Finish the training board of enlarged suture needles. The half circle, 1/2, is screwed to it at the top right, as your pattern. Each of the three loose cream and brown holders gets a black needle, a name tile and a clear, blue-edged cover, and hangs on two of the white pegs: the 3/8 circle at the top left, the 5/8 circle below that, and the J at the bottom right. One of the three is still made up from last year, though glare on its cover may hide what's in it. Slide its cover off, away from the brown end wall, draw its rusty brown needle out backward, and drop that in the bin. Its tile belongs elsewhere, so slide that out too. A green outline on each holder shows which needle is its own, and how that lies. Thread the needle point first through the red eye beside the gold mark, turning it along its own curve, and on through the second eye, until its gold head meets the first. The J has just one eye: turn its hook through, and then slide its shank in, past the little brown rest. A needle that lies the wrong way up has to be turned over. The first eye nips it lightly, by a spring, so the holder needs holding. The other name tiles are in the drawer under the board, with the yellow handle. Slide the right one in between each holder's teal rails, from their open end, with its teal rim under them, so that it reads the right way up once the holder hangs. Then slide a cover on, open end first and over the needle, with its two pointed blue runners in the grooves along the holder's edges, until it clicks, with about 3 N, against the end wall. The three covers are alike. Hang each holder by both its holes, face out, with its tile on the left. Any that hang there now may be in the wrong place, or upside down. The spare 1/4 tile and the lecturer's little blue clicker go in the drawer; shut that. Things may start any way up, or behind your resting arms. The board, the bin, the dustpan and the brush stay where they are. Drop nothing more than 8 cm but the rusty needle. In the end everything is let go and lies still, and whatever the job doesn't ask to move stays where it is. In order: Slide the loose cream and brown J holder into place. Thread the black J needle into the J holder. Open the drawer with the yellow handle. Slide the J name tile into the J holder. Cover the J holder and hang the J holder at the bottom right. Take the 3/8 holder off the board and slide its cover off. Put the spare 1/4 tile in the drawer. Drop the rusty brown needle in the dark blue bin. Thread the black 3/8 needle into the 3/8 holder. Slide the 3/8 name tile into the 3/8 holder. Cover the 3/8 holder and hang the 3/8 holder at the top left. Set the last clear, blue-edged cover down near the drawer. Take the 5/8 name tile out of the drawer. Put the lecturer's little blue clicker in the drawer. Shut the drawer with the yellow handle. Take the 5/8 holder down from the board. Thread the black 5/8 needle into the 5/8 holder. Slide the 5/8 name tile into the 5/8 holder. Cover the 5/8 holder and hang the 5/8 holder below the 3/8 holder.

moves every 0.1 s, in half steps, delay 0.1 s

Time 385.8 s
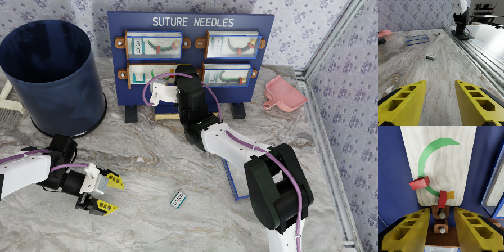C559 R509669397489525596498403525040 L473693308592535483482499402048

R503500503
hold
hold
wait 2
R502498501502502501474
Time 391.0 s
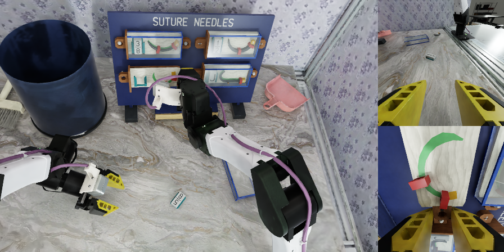C559 R511667393488526596498403526028 L473693308592535483482499402048

R497500486
R495498491
R497496497
R499496497
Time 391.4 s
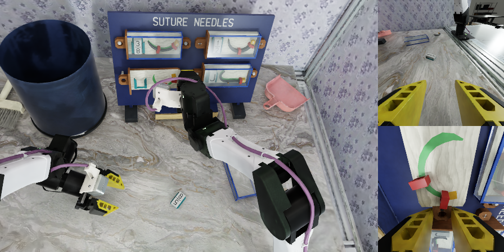C559 R511667391488526596497404526028 L473693308592535483482499402048

R499496497
R499494497
R496494498
R498496499
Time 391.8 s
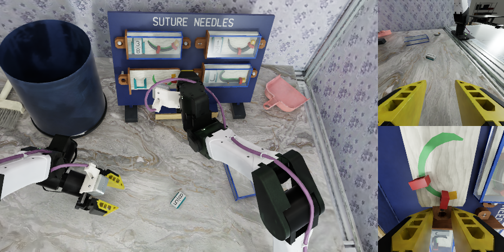C559 R511667391490525596498403525028 L473693308592535483482499402048

hold
hold
hold
hold
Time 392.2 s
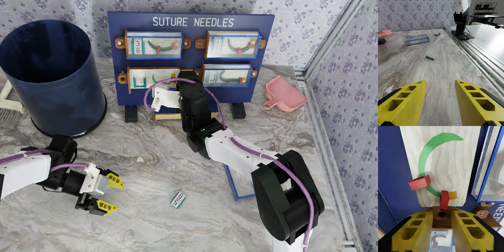C559 R511667391490525596498403525028 L473693308592535483482499402048

R502498486
R504494471
R504490456
R500482450
R497482460
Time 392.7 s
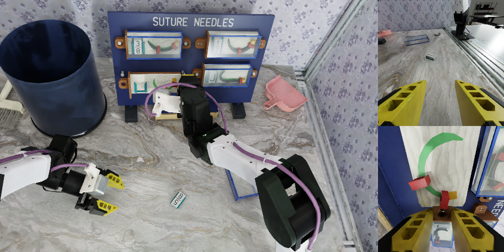C559 R512667386490526596498403526028 L473693308592535483482499402048

R499488471
R501496487
R504504495
R502506501
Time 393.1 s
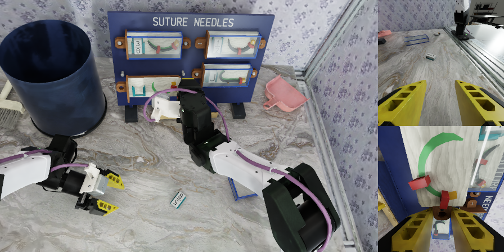C559 R511664381489524596499403524028 L473693308592535483482499402048

R500504500
hold
hold
hold
R499504502
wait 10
R502516486491500496490 L481500494496494500500
R506528470482502492490 L462500488490488502500
R515548435463504489490 L440500483491482501500
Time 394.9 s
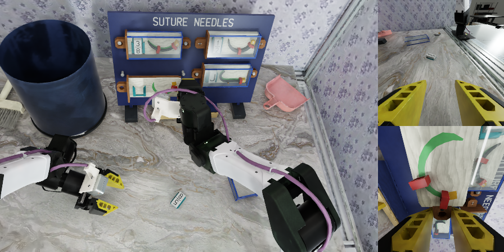C559 R511664381490525596499403525028 L472693308592535485484499401048

R522560403451506488490 L429498472493482501500
R532566374439508491490 L444494472500488500500
R537572361430510492490 L461494475506494501500
R545588348421514492490 L482496477
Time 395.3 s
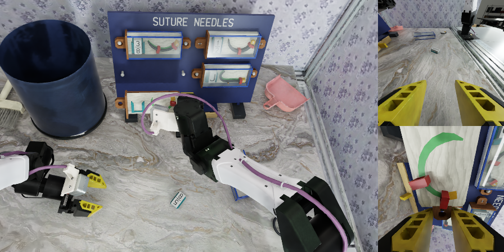C559 R512668368491543590497410543028 L461694308594534495495497400048

R548602336414514492490 L492498479
R550608321409514494490 L497498481
R548606310404514496490 L497498481
R547600303403516498490 L497498481
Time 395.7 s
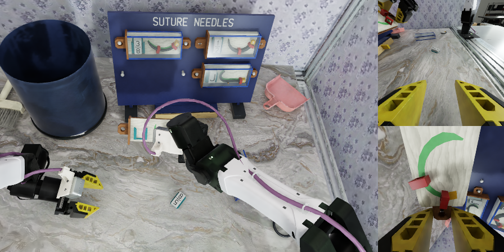C559 R516678345496573568502432573028 L460694307594534496495500400048

R546594300403518498490 L497498481
R546586311409518498490 L497498486
R546578320414516498490 L499500493
R547568338423514498490 L500500496
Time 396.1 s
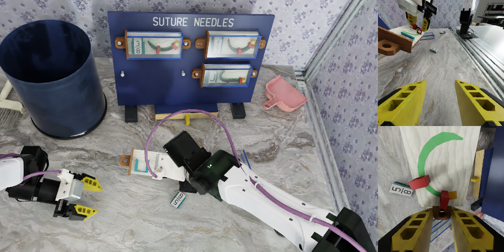C559 R518689323497592538511462592028 L460693305594535495495499400048

R542556350430512496490
R538544370439510496490
R533536386446508494490
R532528403455506494490
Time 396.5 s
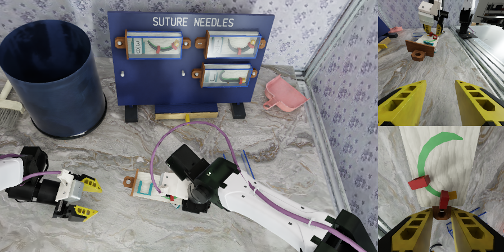C559 R520695311497598519517481597028 L460693305593535495495499400048

R531522417462504493490
R530514430469500491490
R529510441473498491490
R530508445475498492490
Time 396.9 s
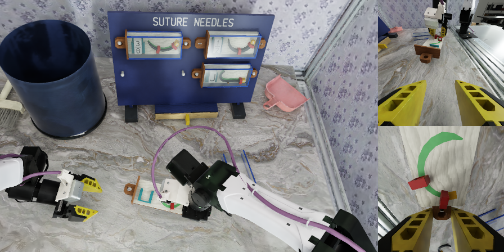C559 R521697306496599512520489597028 L460693305593535495495499400048

R531508448476498490490
R531506448476498490490
R530506450476498490490
R530506454480498491490
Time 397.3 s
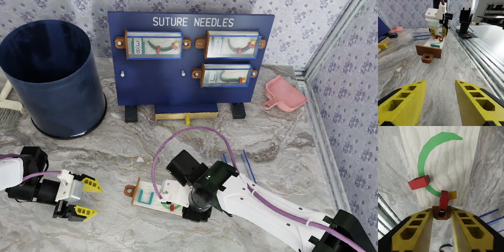C559 R521697305496599509520492598028 L460693305593535495495499400048

R526504463484498491490
R519502476488498493490
R513500486492498494490
R507500494
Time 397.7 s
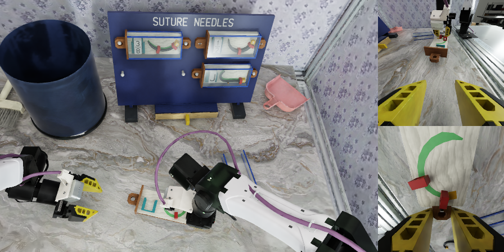C559 R524698300499600502520499598028 L460693305593535495495499400048

hold
hold
R498500506
R498500506
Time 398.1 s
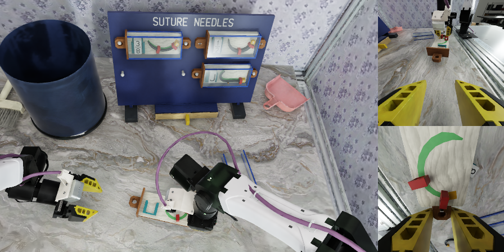C559 R525698299500600500519500598028 L460693305593535495495499400048

R498500506
R498500506
R498500506
R498500506
R496500505
R496500505
R498500504
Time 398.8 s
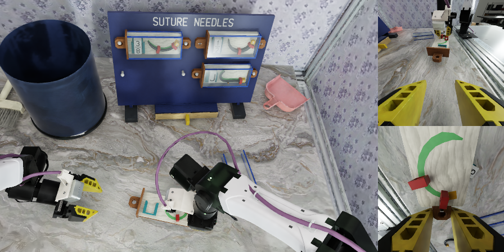C559 R524698299500600500519500598028 L460693305593535495495499400048

hold
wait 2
L518500508504506500500
L539500515510512498500
L559500521509518499500
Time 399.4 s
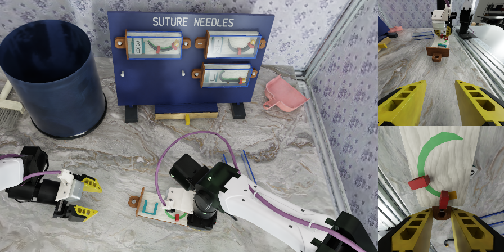C559 R524698299500600501519500598028 L460693305593535494494498400048

L571498528507520499500
L558498531503512499500
L545504528496506498500
L526508522493502497500
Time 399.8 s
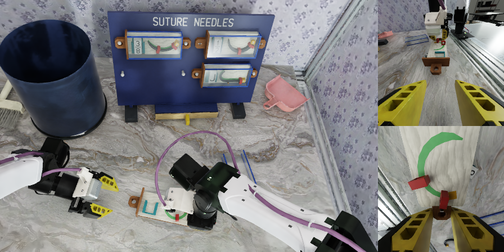C559 R524698299500600500519500598028 L470692306592536485483501401048

L515508521
L509506519
L508504517
L507504514
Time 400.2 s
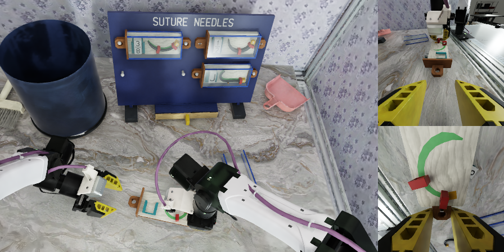C559 R524698299500600500519500598028 L471693306592536484483498401048

L507504514
L506502511
L506500507
L505496504
